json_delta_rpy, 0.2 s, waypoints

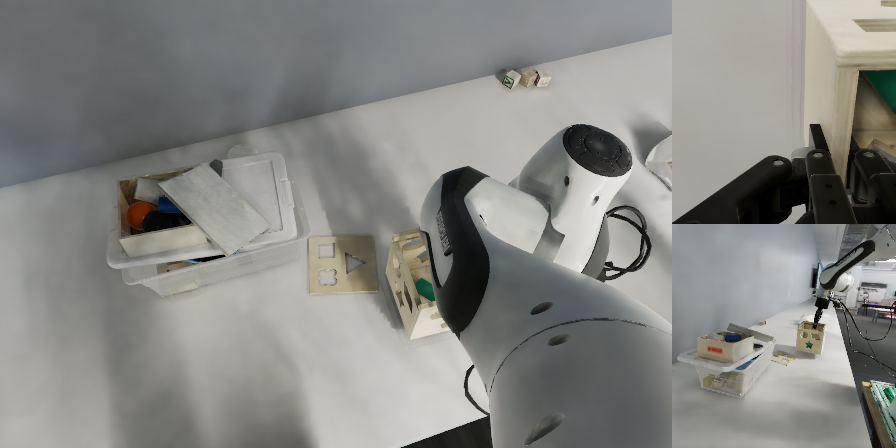R 411 -340 144, 17 -2 -99, 7 100 0, 11. Camera 149 -5 811, 51 -16 -84, -30 -95 0

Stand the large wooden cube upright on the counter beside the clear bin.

{"arm": {"position": {"x": 2.7, "y": -5.7, "z": 14.1}, "rotation": {"roll": -0.1, "pitch": 0.1, "yaw": -0.7}, "grip": 0.00}}
